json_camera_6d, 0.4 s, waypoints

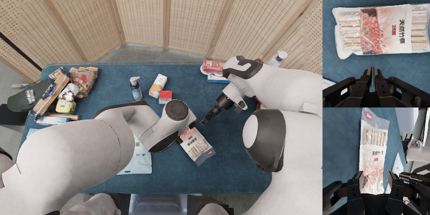R 212 65 841, -63 71 31, -39 5 -92, 46. L 47 128 803, 1 37 93, 56 77 -31, 4. Camera 888, -1 -37 -93
{"right": {"position": [0.212, 0.065, 0.841], "rotation": [0.669, 0.702, -0.244, -0.391, 0.054, -0.919], "gripper": 0.046}, "left": {"position": [0.047, 0.128, 0.803], "rotation": [0.831, -0.519, 0.202, 0.557, 0.770, -0.311], "gripper": 0.004}}

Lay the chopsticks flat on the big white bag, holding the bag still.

{"right": {"position": [0.211, 0.063, 0.857], "rotation": [0.639, 0.720, -0.269, -0.378, -0.011, -0.926], "gripper": 0.040}, "left": {"position": [0.065, 0.132, 0.816], "rotation": [0.814, -0.541, 0.211, 0.581, 0.753, -0.308], "gripper": 0.004}}
